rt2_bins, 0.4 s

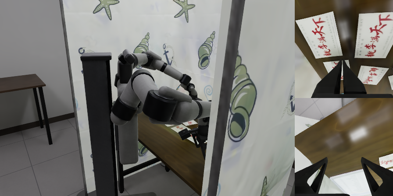R 342 -214 80, -2 -1 -100, 2 100 -1, 89. L 503 296 32, 8 -3 -100, -98 -20 -7, 3. Base. Camera -24 -947 616, 15 93 -34, 99 -16 0

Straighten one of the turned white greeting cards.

0 128 128 128 128 128 128 3 126 130 122 128 131 129 250 128 128 128
